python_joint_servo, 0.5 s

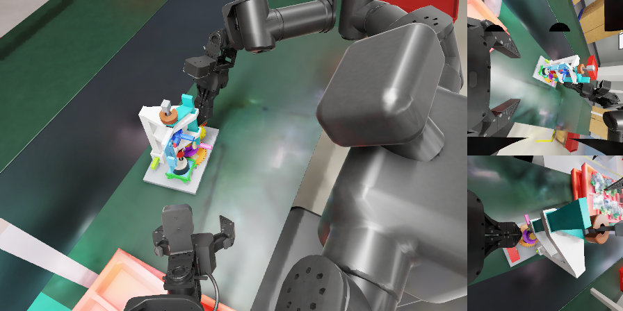R joints -56 -58 61 -111 -27 48 56, 468 -148 121, 6 47 -88, 99 -12 1, 0. L joints -43 102 -59 -153 77 27 2, 297 137 191, 40 -58 -71, -82 -57 0, 108. Camera 101 321 886, 25 -46 -85, -88 -47 0
right.servo_j([-0.985, -1.008, 1.071, -1.932, -0.466, 0.837, 0.984])
right.gripper.move(0.000)
left.servo_j([-0.744, 1.781, -1.032, -2.677, 1.350, 0.480, 0.031])
left.gripper.move(0.108)

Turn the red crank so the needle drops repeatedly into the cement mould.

right.servo_j([-0.979, -1.061, 1.072, -1.877, -0.450, 0.757, 1.040])
